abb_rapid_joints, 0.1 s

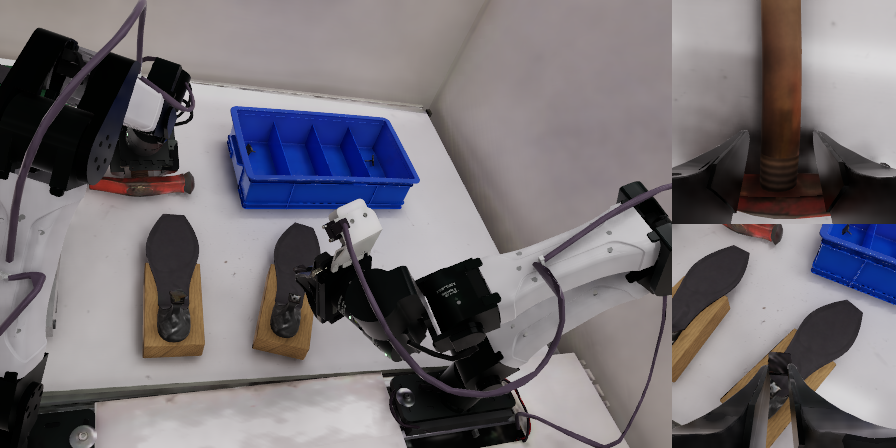R joints 90 63 27 -2 63 27, 142 -60 147, 89 35 -31, 40 -90 14, 15. L joints -24 122 81 -14 -17 -23, 465 141 19, 60 6 -79, 10 -100 0, 51. Camera -267 192 715, 61 -39 -69, -25 -92 30
T_ROB_R: MoveAbsJ [90.2,63.0,27.1,-2.3,62.8,26.6], vmax, fine, tool0;
T_ROB_R: g_MoveTo 15.1;
T_ROB_L: MoveAbsJ [-23.5,122.3,80.8,-13.5,-17.2,-23.0], vmax, fine, tool0;
T_ROB_L: g_MoveTo 51.4;

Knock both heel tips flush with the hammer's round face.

T_ROB_R: MoveAbsJ [91.9,64.9,24.7,2.2,66.9,28.4], vmax, fine, tool0;
T_ROB_R: g_MoveTo 0.0;
T_ROB_L: MoveAbsJ [-23.5,122.3,80.8,-13.7,-17.2,-23.0], vmax, fine, tool0;
T_ROB_L: g_MoveTo 52.0;
